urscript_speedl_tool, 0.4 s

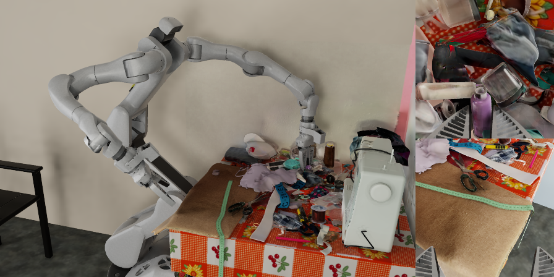R -141 711 1357, 64 74 22, 23 8 -97, 119. L 482 827 1859, 4 100 -1, -80 3 -60, 26. Base. Camera 865, 0 34 94, 100 0 0

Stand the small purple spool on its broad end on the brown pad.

speedl(in_tool([0.000, 0.000, 0.000, 0.00, 0.00, 0.00]), a=5) # right
rq_move(2) # right
speedl(in_tool([-0.002, 0.002, 0.002, -0.01, 0.00, 0.00]), a=5) # left
rq_move(222) # left
set_base([0.000, 0.000, 0.000])
